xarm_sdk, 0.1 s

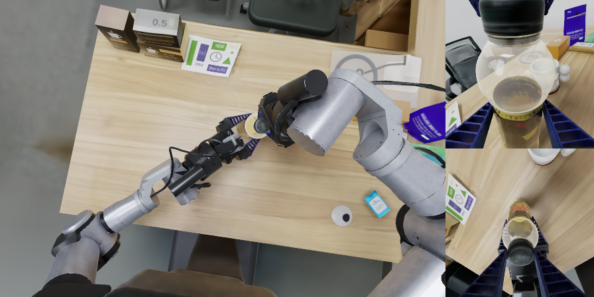R 427 -88 261, 15 15 -98, -78 -59 -21, 42. L 446 -74 153, 69 -71 -17, -72 -66 -21, 67. Camera 282 1 908, 10 1 -99, 15 -99 0
right.set_servo_cartesian([427.4, -88.0, 260.8, -167.9, 1.6, -52.8])
right.set_gripper_position(345)
left.set_servo_cartesian([445.5, -74.2, 152.5, -128.5, -74.3, -98.2])
left.set_gripper_position(548)

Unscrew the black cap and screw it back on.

right.set_servo_cartesian([427.5, -87.1, 260.9, -167.9, 1.7, -52.8])
right.set_gripper_position(512)
left.set_servo_cartesian([445.3, -74.9, 153.3, -128.2, -74.3, -98.6])
left.set_gripper_position(218)
